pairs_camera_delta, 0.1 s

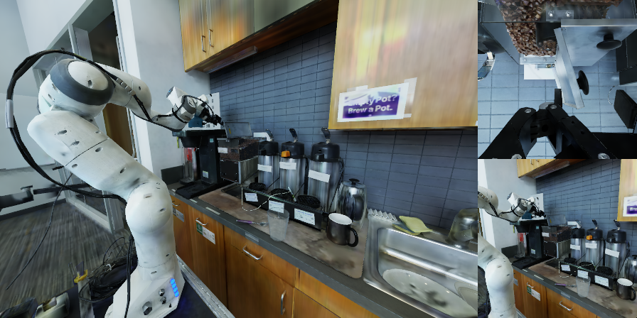R -129 -232 985, 60 27 75, -75 -14 65, 58. Camera 625, -2 -98 -19

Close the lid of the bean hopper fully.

position x=+2 y=-5 z=+2 rotation rx=+0.0 ry=+0.4 rz=+0.0 grip=-1
